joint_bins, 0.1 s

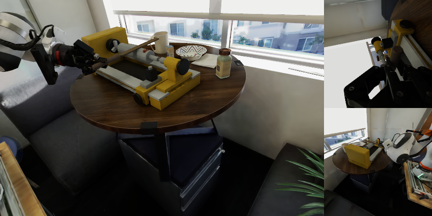R joints 22 1 5 -146 -87 101 66, 496 -17 137, 50 -84 -21, 4 27 -96, 20. Camera 218 -588 370, 54 59 -60, 67 -73 -11

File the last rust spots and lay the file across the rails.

126 133 127 136 126 130 124 0
